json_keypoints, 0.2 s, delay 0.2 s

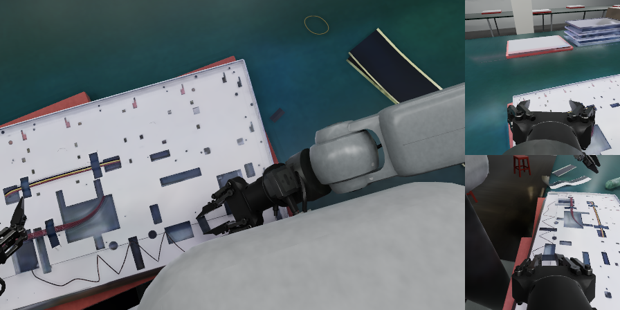R 181 25 117, -9 73 -67, 98 17 6, 30. L 303 334 214, 80 -22 -56, -27 -96 0, 89. Camera 110 -7 1065, 18 -5 -98, -28 -96 0
{"right": {"points": [191.1, -63.3, 197.6, 156.1, 20.4, 115.2, 205.4, 29.2, 118.4]}, "left": {"points": [206.8, 361.2, 281.5, 287.9, 281.8, 214.5, 317.3, 387.2, 214.4]}}

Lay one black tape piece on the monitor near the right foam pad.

{"right": {"points": [188.8, -60.7, 186.5, 156.2, 23.7, 104.7, 199.0, 31.6, 107.4]}}
